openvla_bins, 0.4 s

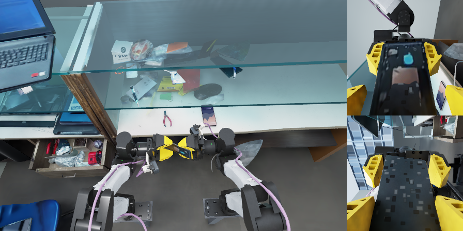R 31 133 816, -100 5 0, 3 55 83, 71. L -16 134 820, 100 -3 0, 2 56 83, 93. Camera 956, -3 -54 -84

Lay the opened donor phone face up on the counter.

128 128 128 128 128 128 184 128 128 128 128 128 128 254
